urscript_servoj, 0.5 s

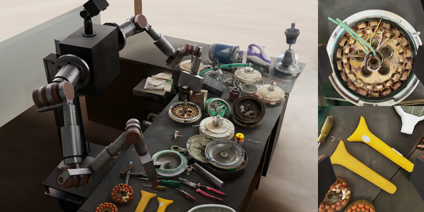R joints -71 48 102 -118 47 121 -13, 469 -452 180, 28 1 -96, 59 -79 16, 72. L joints -118 -63 124 -115 -62 100 44, 411 261 151, -13 -39 -91, -94 34 -2, 72. Camera 872 -1471 1313, -28 77 -56, 94 34 0
servoj([-1.2422, 0.8436, 1.7802, -2.0644, 0.8255, 2.1150, -0.2354]) # right
rq_move(0) # right
servoj([-2.0635, -1.0915, 2.1614, -2.0134, -1.0878, 1.7493, 0.7748]) # left
rq_move(0) # left

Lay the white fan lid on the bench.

servoj([-1.2506, 0.8415, 1.7843, -2.0684, 0.8272, 2.1129, -0.2351]) # right
servoj([-2.1008, -1.0893, 2.1550, -2.0295, -1.1183, 1.7777, 0.7445]) # left
